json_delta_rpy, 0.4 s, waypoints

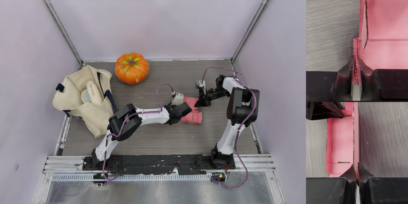R 324 -235 71, 0 82 -57, 95 -17 -25, 2. L 290 -99 24, 69 -11 -72, -17 -98 -2, 8. Camera -168 12 962, 50 1 -87, -1 -100 -2

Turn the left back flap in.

{"right": {"position": {"x": -0.3, "y": 1.3, "z": -1.3}, "rotation": {"roll": 1.7, "pitch": 6.1, "yaw": 0.1}, "grip": 0.00}, "left": {"grip": 0.04}}
